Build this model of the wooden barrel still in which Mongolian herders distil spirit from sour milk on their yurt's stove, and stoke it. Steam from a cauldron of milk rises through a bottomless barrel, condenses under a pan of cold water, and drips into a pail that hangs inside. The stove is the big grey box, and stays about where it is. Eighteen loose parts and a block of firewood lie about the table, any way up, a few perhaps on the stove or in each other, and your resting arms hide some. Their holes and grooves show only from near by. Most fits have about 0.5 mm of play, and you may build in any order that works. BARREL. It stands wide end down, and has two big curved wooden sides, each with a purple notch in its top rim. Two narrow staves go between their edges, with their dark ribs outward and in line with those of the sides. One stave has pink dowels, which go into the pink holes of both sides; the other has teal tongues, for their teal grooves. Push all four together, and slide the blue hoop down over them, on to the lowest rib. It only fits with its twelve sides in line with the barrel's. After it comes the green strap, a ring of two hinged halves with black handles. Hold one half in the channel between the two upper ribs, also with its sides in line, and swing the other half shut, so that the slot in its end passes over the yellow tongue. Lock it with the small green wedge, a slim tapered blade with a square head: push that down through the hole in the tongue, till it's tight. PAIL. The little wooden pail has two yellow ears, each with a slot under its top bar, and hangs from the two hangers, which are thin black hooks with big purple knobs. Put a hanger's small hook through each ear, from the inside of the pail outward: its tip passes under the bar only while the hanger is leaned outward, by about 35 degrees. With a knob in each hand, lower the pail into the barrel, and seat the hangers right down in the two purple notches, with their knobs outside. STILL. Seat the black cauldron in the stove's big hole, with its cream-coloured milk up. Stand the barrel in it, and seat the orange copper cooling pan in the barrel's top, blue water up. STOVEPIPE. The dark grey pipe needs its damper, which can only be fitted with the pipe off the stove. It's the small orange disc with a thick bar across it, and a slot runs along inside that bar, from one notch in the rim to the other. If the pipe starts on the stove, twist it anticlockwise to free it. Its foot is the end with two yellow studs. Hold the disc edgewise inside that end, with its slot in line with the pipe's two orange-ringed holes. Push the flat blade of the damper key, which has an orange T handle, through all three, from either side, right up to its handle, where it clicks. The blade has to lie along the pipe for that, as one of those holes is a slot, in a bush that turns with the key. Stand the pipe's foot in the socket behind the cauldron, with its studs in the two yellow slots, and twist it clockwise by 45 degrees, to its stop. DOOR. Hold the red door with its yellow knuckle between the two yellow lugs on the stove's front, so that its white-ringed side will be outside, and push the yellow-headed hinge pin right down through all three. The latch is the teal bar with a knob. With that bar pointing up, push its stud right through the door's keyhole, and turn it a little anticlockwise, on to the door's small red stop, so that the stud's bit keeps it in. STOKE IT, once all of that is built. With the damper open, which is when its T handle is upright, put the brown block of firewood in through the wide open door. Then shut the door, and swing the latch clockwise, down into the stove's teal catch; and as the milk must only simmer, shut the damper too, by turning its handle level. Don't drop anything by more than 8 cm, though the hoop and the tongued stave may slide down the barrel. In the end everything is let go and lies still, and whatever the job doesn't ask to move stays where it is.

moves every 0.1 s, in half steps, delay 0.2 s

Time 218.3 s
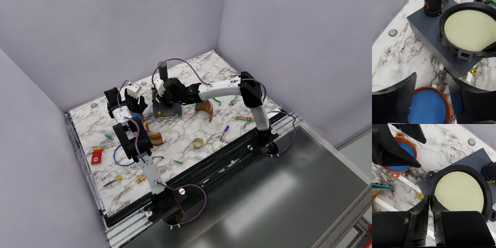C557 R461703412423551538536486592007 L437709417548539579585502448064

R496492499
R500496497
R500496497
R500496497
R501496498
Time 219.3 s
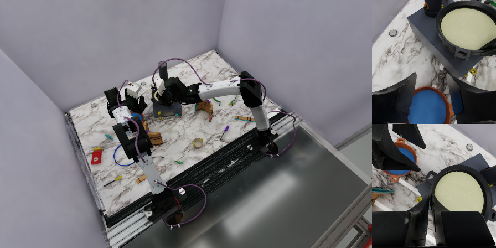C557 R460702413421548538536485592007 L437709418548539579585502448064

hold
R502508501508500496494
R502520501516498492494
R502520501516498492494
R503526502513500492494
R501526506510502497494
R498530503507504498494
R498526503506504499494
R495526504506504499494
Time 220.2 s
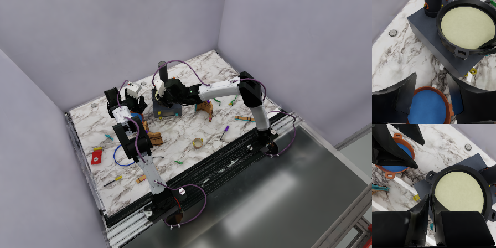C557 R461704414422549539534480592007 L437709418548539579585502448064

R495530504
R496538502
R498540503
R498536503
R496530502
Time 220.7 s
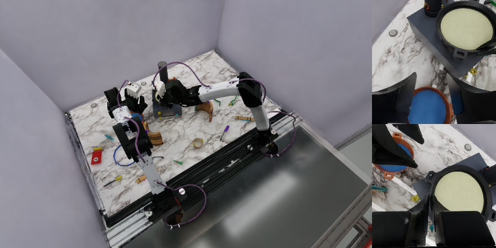C557 R461705414422548540534479592007 L437709418548539579585502448064

R496522502
R496522502
R498522503
R498522503
R499522502
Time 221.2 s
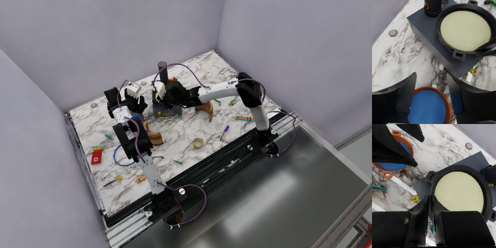C557 R461707414422548540534479592007 L437709418548539579585502448064

R498516499
R500506497
R498498496
R498498496
R499498494
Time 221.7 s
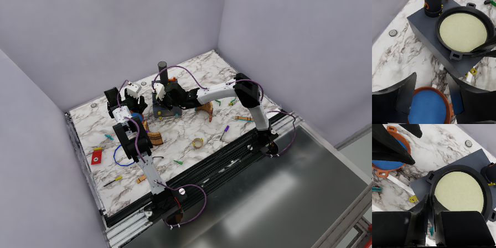C557 R461710415423548542535477591007 L437709418548539579585502448064

R499498494
R499500494
hold
hold
hold
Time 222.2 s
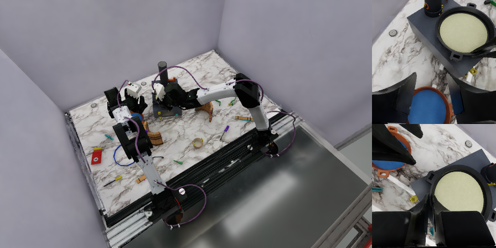C557 R461710415423548542535477591007 L437709418548539579585502448064

hold
R500498497
R499500494
R499500494
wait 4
R500500503
R502502504
R502504504
R500506503
R499504504
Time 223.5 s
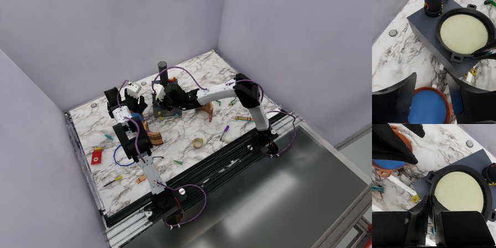C557 R461710414423548542535477591007 L437709418548539579585502448064

R499506504
R499506504
R499506504
R499506504
R499506504
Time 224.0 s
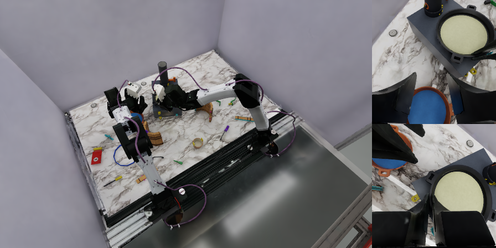C557 R461711414423548542535477591007 L437709418548539579585502448064

R499506504
R500506503
R502504504
R502504504
R503504502
R502504501
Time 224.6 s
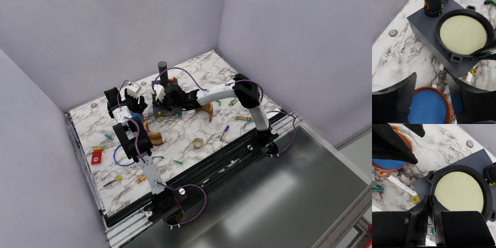C557 R461711414423548542535477591007 L437709418548539579585502448064

R501504498
R501504498
R501504498
R502504501
R501504498
hold
R501504498500498497516
R502504501500498497516
R500502500500498497514
R501504496
R501502496
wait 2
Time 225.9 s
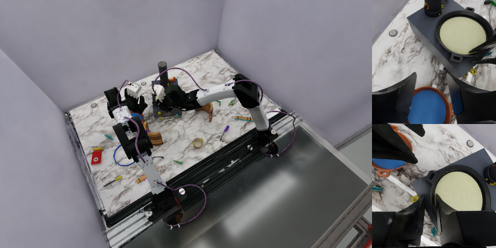C557 R461711414423548542535477591022 L437709418548539579585502448064

R505498496
R509494494
R513490492
R519486492
R530476487
R536462485
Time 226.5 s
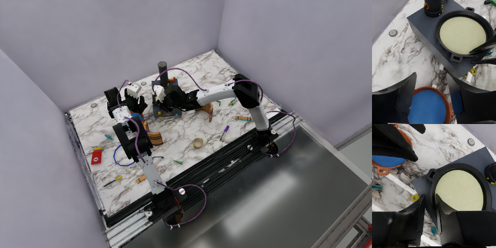C557 R461712414423549541534477591022 L437709418548539579585502448064

R532462484
R528456483
R523454482500500507500
R524452481500500507500
R521450478501500508500
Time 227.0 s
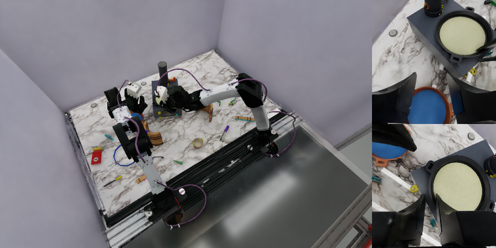C557 R466713412424551541533476591022 L437709418548539579585502448064

R517448478501500508500
R518452479501500508500
R519454482501502508500
R518456486501502508500
R513458490501504508500
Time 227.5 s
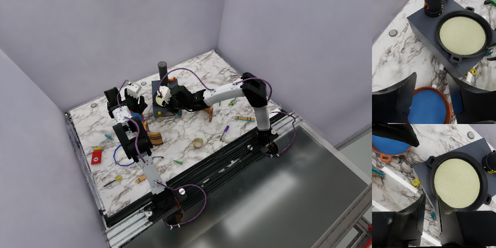C557 R469710410424551540532476592022 L437709418548539579585502448064

R509460492501504508500
R506464492501504508500
R506466492501504506500
R508464493501504506500
R508464493502504507500
R504464495501504508500
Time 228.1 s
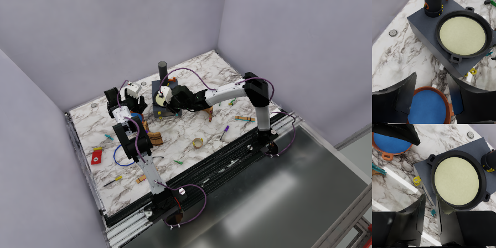C557 R471709409424551540532476592022 L437709418548539579585502448064

R502474497500504507500
R502490501
R500504503
R499508502
R499508502
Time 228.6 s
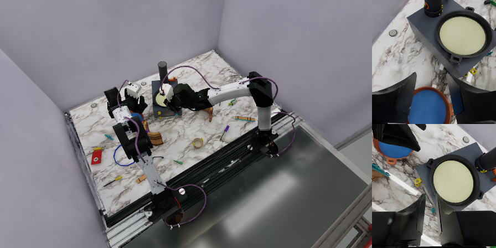C557 R471704408423548541534477591022 L437709418548539579585502448064

R499508502
R499508502
R499508502
R499508502
R499506502
R499506502
R499506502
R522496517498504496500 L503482475492498504481
R546488532496508495500 L510466453484496508481
R569478544493512492500 L515448429478494513486
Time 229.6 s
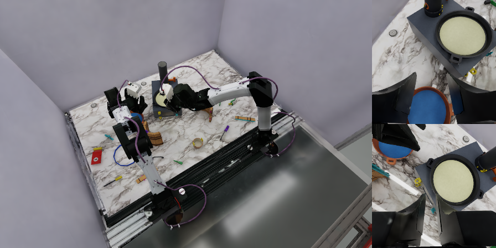C557 R472704408423548542535477591022 L437709417548539579585502448061

R561468538494510495500 L514440438485496514500
R562450541494512498500 L513434432484496518500
R564452535492510497500 L513446425480496517500
R579462538490512493500 L516452415471496519500
R566472532490510493500 L514458431478498516500
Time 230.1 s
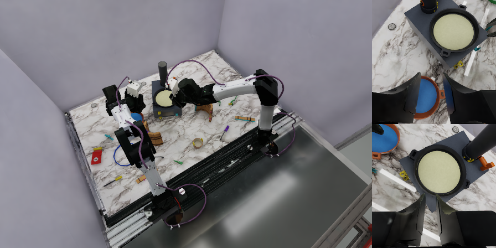C557 R480702415428551546540478589022 L439702409543549576587501450045

R568472533490510493500 L516450428477502518500
R570474530489508492500 L520452423474504518500
R581472535487510490500 L524448411468504519500
R569472528489508494500 L522458424475504517500
R569470528489510494500 L522460419474506518500
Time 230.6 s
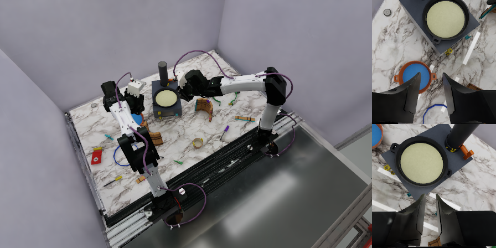C557 R492697423433556549547479586022 L440694398537562569588501452045

R569472524488508493500 L523468415471506519500
R581472532486510492500 L524466408467508521500
R564470528488508496500 L522472424475508517500
R539470511493504500500 L523476412472510517500
R512474494 L524484401467510521500
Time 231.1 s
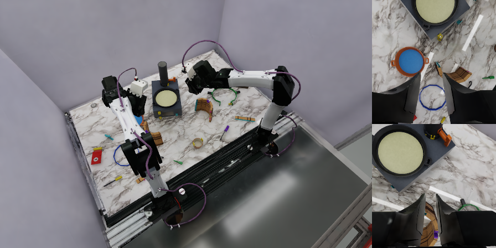C557 R503695430440561551552482583022 L443687388532573560587502450045

R501476488 L521488408468510519500
R497474490 L523500402467514521500
R499472492 L522512397466514522500
R496470495 L519518404467514521500
R495472496 L521540401465514521500
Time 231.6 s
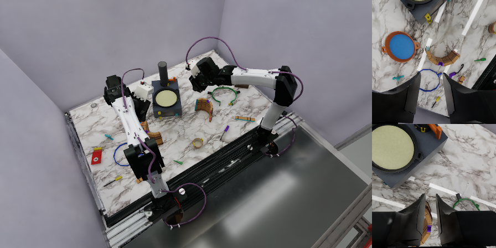C557 R509694433443564552555483582022 L446684374527585545584503446045

R497480498 L517556403465514521500
R498494499 L515570402463514520500
R500504500 L515572406466516522500
R500506500 L511570411468518523500
R497504500 L510572416471518526500
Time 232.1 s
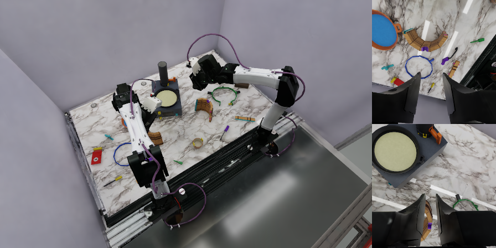C557 R509690432441562552555484582022 L450692360520594527580501440045

R497504500 L502552440480514520500
R497504500 L501552441482514521500
R497504500 L500556440481516523500
R497504500 L505570426477520525500
R497504500 L502552440480516520500
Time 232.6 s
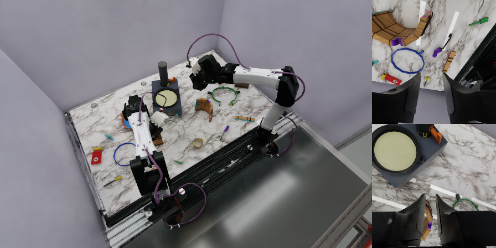C557 R509690432441562551555484582022 L452703349511599513575500434045

R497504500 L498550442482516521500
R497504500 L498552442481516523500
R497504500 L503562432478518523500
R497504500 L502550440480514520500
R497504500 L495540449484510518500
